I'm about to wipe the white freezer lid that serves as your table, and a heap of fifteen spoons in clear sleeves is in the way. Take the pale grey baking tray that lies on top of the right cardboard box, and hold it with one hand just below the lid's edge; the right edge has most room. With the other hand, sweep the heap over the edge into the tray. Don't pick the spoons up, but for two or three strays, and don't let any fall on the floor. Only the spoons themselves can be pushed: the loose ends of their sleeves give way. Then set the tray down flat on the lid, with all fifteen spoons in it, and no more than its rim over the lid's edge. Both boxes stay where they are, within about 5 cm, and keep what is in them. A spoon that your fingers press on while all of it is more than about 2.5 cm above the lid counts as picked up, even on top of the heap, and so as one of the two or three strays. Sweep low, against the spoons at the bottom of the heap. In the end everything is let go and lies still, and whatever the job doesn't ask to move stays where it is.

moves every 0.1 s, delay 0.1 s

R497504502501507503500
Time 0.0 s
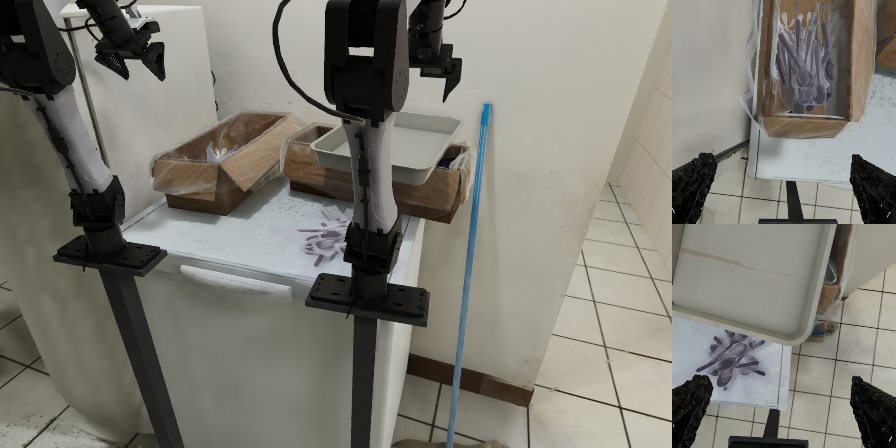C530 R539550458509590544597501477094 L389548499513589545597499474094

R493509504502514506500
R491512506503521508495
R490510507505524509495
R493505507506527508494
R494504507507529507500
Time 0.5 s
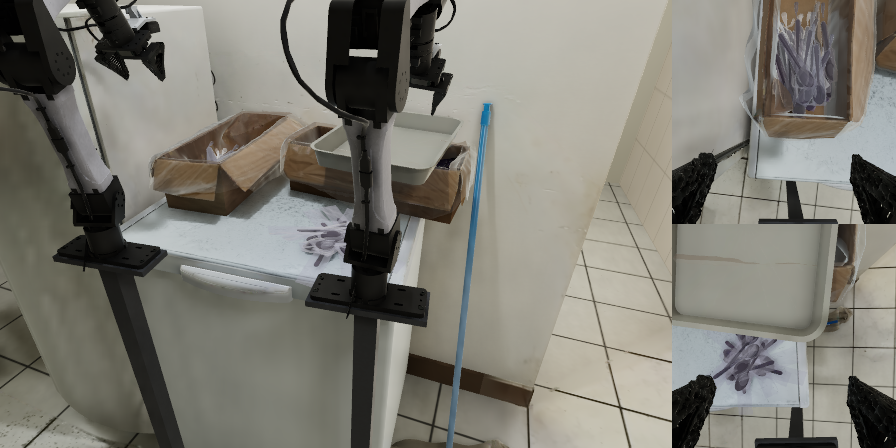C530 R535556459507591541592511461089 L389548499513589545597499474094

R494505508507529507500
R495506508507529507500
R496506508507530507495
R496506508507530507495
R495506508507530508494
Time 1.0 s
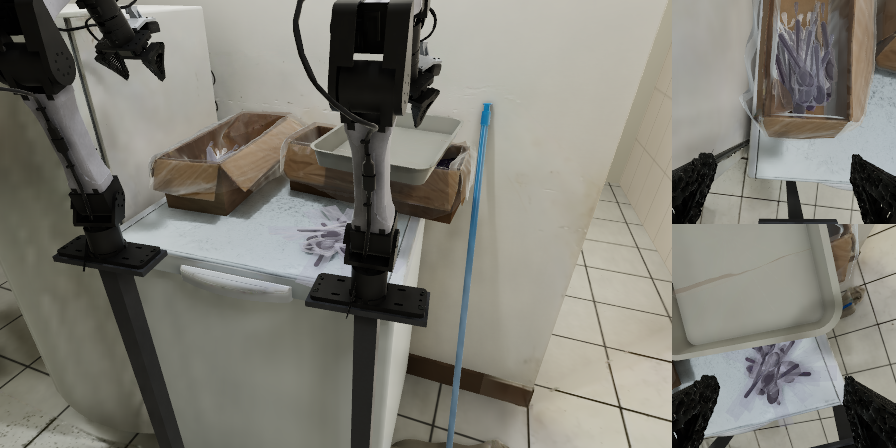C530 R531561462509591540573521435084 L389548499513589545597499474094

R496505508507530508500
R496505508507530507495
R496506508507530507500
R495507508507530507495
R496507508506530508500
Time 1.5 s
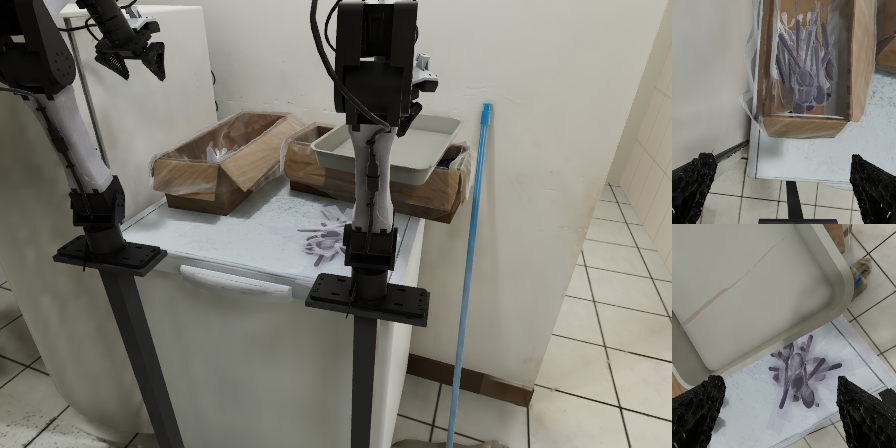C530 R527566464511591539546530417076 L389548499513589545597499474094

R496507508506530508500
R496508508506530508500
R496512508505529507495
R496513508504529507495
R496513509504530508494
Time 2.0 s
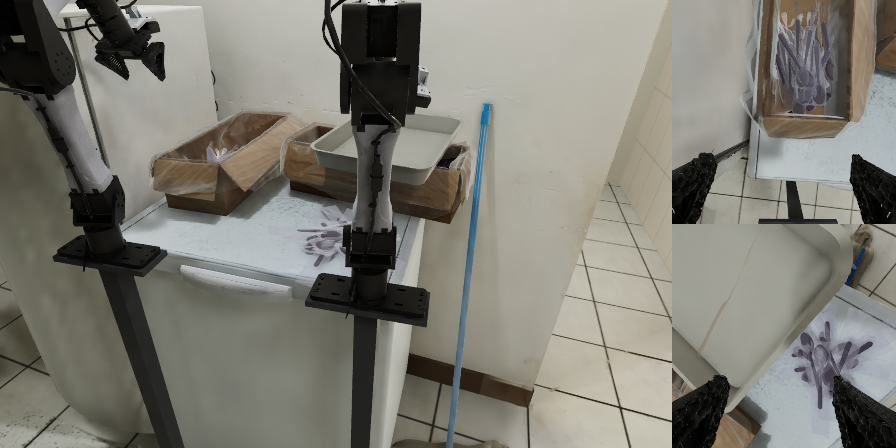C530 R522570466513591539514538408070 L389548499513589545597499474094

R496514509504530508500
R496515509504530508495
R495515508503529508500
R496516509503527507500
R498518509503525506500
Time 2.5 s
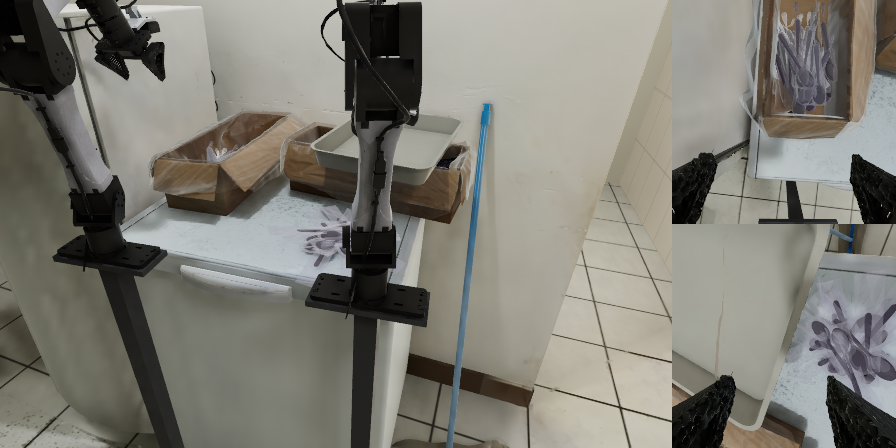C530 R518575469514591538480540411063 L389548499513589545597499474094

R501514506502519503500
R504513505501513501500
R505511505501508499500
R505513505500505498500
R506513504500504497500
